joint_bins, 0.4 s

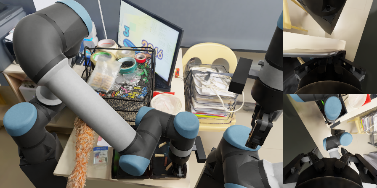R joints -160 -141 105 -49 -90 19, -128 -327 409, 0 -8 -100, 91 -41 3, 85. L joints -220 -64 106 -133 -90 -25, -48 -191 35, 0 0 -100, -99 -13 0, 10. Camera -448 -87 794, 73 6 -68, 10 -99 2

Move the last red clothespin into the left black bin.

128 128 128 128 128 128 255 128 127 130 127 128 128 30
